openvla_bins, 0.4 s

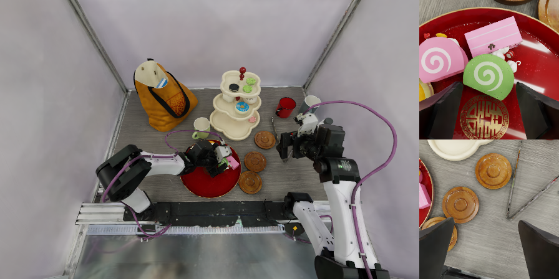R 312 20 709, -19 -36 91, 97 -24 11, 82. L 51 118 870, 75 8 65, 33 81 -48, 70. Camera 854, -2 -50 -87

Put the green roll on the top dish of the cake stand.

128 128 128 128 128 128 245 128 128 128 128 128 128 210
